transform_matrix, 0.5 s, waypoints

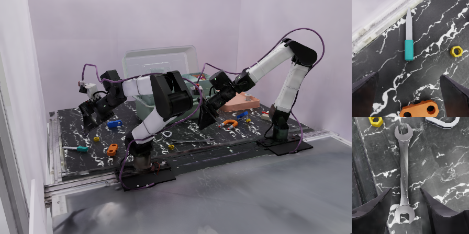R 136 9 80, 24 74 -63, 95 -30 1, 36. L 205 445 118, 52 63 -57, 77 -64 -1, 81. Camera -919 553 583, 86 -35 -37, -38 -93 0
right matrix: 0.182 0.954 0.238 0.136 0.600 -0.300 0.742 0.009 0.779 0.008 -0.627 0.080; gripper: 0.036
left matrix: 0.373 0.769 0.518 0.205 0.436 -0.639 0.634 0.445 0.819 -0.011 -0.574 0.118; gripper: 0.081

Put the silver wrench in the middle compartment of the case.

right matrix: 0.188 0.957 0.222 0.131 0.619 -0.291 0.730 0.004 0.763 0.001 -0.647 0.069; gripper: 0.037
left matrix: 0.372 0.770 0.518 0.205 0.435 -0.638 0.635 0.445 0.820 -0.011 -0.573 0.118
